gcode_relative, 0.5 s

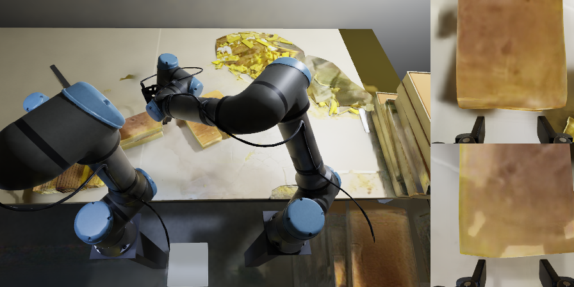R 504 183 60, -11 23 -97, 91 42 0, 58. L 377 461 62, 11 -23 -97, -91 -42 0, 58. Camera -187 -28 988, 51 -3 -86, -2 -100 2

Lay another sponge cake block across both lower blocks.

T1 G91 G1 X-1.7 Y4.3 Z-1.2 A0.0 B0.0 C0.0 S58.3
T2 G91 G1 X2.8 Y-6.4 Z-1.1 A0.0 B0.0 C0.0 S57.6
